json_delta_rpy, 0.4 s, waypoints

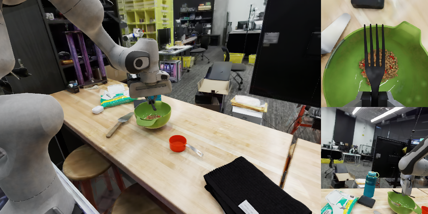R 524 17 135, -1 1 -100, 80 -60 -1, 7. Camera -32 -474 488, 70 55 -46, 60 -80 -4

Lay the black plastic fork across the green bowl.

{"arm": {"position": {"x": 10.0, "y": 1.1, "z": -5.1}, "rotation": {"roll": -0.8, "pitch": -0.3, "yaw": -1.2}, "grip": 0.00}}
